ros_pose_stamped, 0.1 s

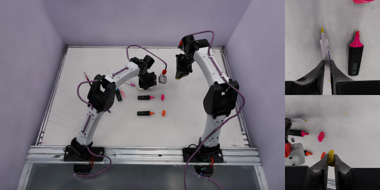R 387 -185 171, 22 19 -96, 0 -98 -20, 12. L 390 -16 41, 3 -38 -92, -100 1 -3, 10. Camera -157 2 954, 48 1 -88, 1 -100 0
right_pose: {position: {x: 0.3869, y: -0.1850, z: 0.1709}, orientation: {x: -0.989, y: 0.010, z: -0.108, w: 0.099}}
right_gripper: {position: 0.0117}
left_pose: {position: {x: 0.3903, y: -0.0159, z: 0.0412}, orientation: {x: 0.689, y: -0.698, z: 0.148, w: 0.126}}
left_gripper: {position: 0.0104}

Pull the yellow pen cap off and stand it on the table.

right_pose: {position: {x: 0.3842, y: -0.1959, z: 0.1715}, orientation: {x: -0.995, y: -0.001, z: -0.103, w: 0.001}}
right_gripper: {position: 0.0000}
left_pose: {position: {x: 0.3820, y: -0.0104, z: 0.0255}, orientation: {x: 0.694, y: -0.698, z: 0.124, w: 0.129}}
left_gripper: {position: 0.0000}
